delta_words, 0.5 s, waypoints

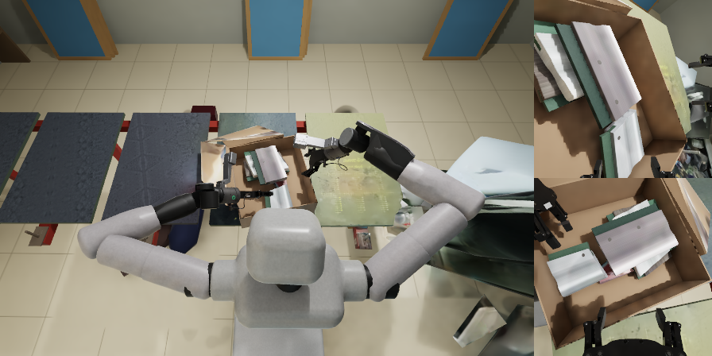R 144 918 560, -45 87 19, 19 -12 97, 70. L -24 987 461, 68 67 30, 73 -66 -19, 70. Camera 1099, -1 88 48, 100 1 0

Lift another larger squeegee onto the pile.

R right 0 open 1 L right 10 down 17 near 8 tipnear 4 ccw 7 tipright 6 open 1
